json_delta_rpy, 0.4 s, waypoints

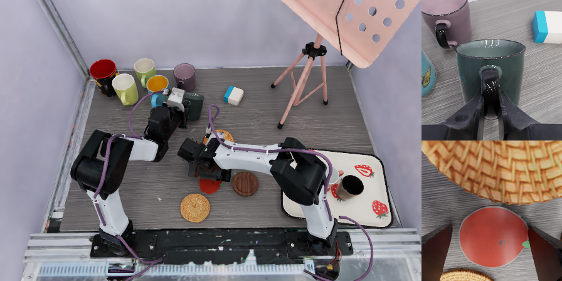R 232 32 18, 41 -3 -91, -14 -99 -3, 86. L 458 119 101, 91 -37 -20, -38 -93 1, 14. Camera -172 10 951, 50 2 -86, -1 -100 -2

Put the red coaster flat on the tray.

{"right": {"position": {"x": -6.3, "y": -4.2, "z": -6.1}, "rotation": {"roll": -1.2, "pitch": 2.4, "yaw": 0.2}, "grip": 1.00}, "left": {"position": {"x": -20.9, "y": 11.0, "z": -29.6}, "rotation": {"roll": 1.6, "pitch": 3.4, "yaw": 0.5}, "grip": 0.00}}
